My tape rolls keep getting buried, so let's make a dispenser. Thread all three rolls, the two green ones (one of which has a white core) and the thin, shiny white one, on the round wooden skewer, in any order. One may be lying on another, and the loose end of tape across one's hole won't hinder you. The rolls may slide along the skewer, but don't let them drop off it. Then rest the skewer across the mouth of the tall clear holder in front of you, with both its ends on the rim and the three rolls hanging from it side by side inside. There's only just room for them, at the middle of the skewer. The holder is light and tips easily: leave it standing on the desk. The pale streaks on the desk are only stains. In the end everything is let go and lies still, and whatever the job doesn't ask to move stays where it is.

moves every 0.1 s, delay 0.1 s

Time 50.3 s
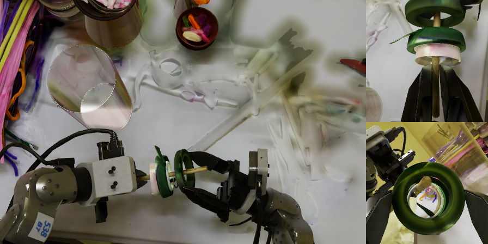C581 R507687258410475536512565575071e558676202 L493688254574566511516498401007e437666213

R493503497
R493503497
R493503497
R493503497
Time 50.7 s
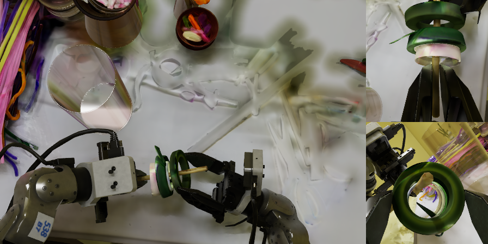C581 R506687258410475536512565575071e557676202 L493688254574566511516498401007e437666213

R493503497
R494503497
R494502497
R493502497
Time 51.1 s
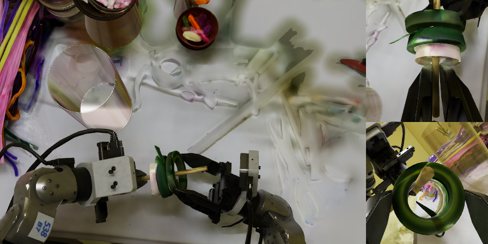C581 R504688257410475537512565575071e556676202 L493688254574566511516498401007e437666213

R494502497
R495502498501499500514
R497502498501499500512
R497501498501499500510
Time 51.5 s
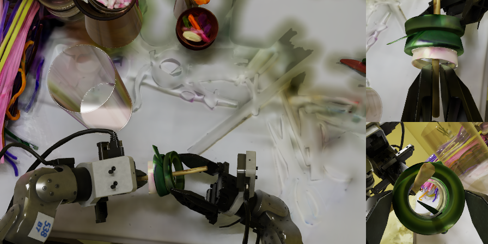C581 R503688257411475537512565575076e556676202 L493688254574566511516498401007e437666213

R497500497
R497500497
R498500498
hold
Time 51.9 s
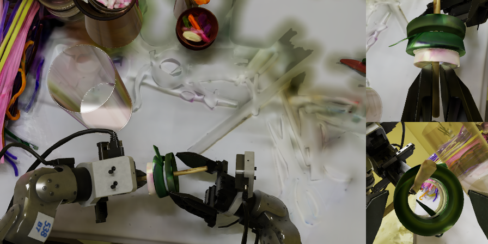C581 R503689257410474536512565575082e555677202 L493688254574566511516498401007e437666213

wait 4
R503500501
R507499501
R513500502
R517500502
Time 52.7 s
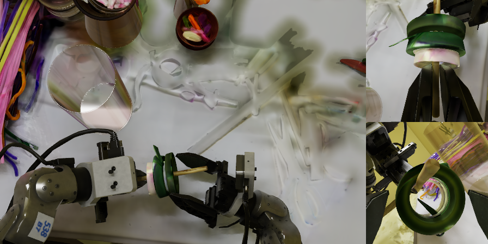C581 R503688256410474535511564576082e556676202 L493688254574566511516498401007e437666213

R519499502
R520500502
R515500502
R515501501
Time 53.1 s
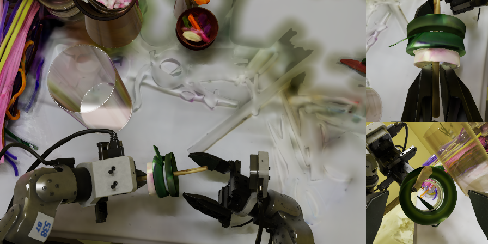C581 R509688256410474535511563577082e558675202 L493688254574566511516498401007e437666213

R515501501
R517501501
R516501501
R515501501
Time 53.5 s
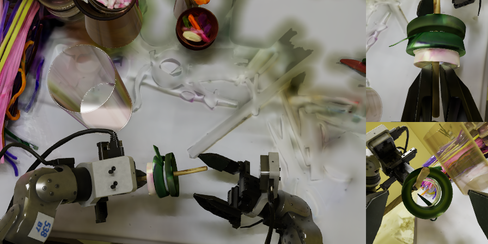C581 R513688256410474534511564576082e560675202 L493688254574566511516498401007e437666213

R514501501
R513501501
R512501501
R511501501
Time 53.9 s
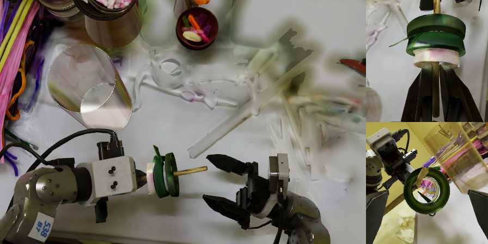C581 R516688256410474534511564576082e562674202 L493688254574566511516498401007e437666213

R511501501
R511501501
R509501502
R509501502
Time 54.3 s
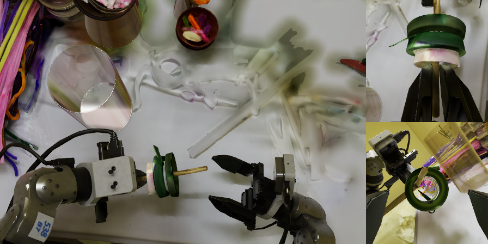C581 R518688255410474534511564576082e563673202 L493688254574566511516498401007e437666213

R509501502
R510501502
R510501501e508495502
R510501501e509495502
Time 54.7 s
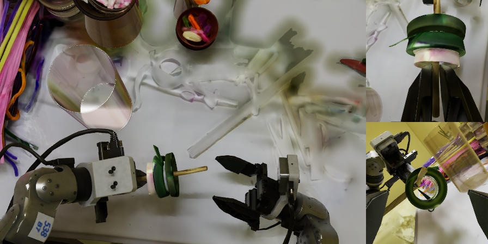C581 R520688255410474535511564576082e563673202 L493688254574566511516498401007e437666213

R509500501
R508499503
R509500503
R508500502
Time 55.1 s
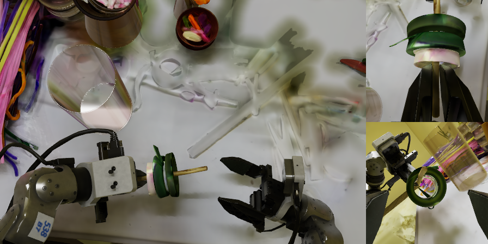C581 R522688255410474535510564576082e565672202 L493688254574566511516498401007e437666213

R507500503
R506500503
R505500503
R505500503
